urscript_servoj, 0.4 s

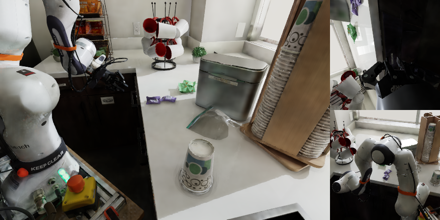R joints 19 20 19 -130 -78 125 56, 506 200 -17, 54 -51 -67, -43 52 -74, 35. Camera -64 -502 407, 68 48 -55, 58 -81 0
servoj([0.3313, 0.3571, 0.3232, -2.2767, -1.3605, 2.1733, 0.9812])
rq_move(154)

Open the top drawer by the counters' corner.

servoj([0.4254, 0.5563, 0.3121, -2.1387, -1.4520, 2.0303, 1.0413])
rq_move(153)
